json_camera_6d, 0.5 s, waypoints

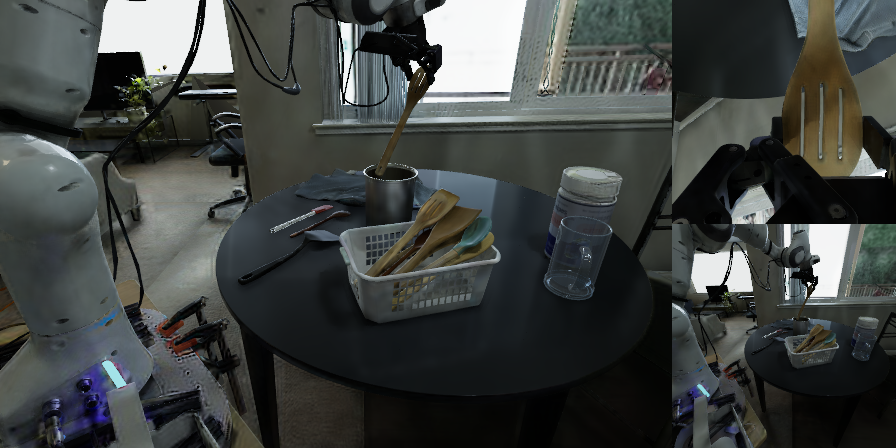R 212 -364 933, 38 51 77, -71 -38 60, 60. Camera 499, -3 -89 -46
{"arm": {"position": [0.212, -0.364, 0.933], "rotation": [-0.599, 0.772, -0.215, -0.705, -0.381, 0.598], "gripper": 0.060}}

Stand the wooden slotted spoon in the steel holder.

{"arm": {"position": [0.207, -0.285, 1.005], "rotation": [-0.519, 0.821, -0.240, -0.755, -0.308, 0.579], "gripper": 0.020}}
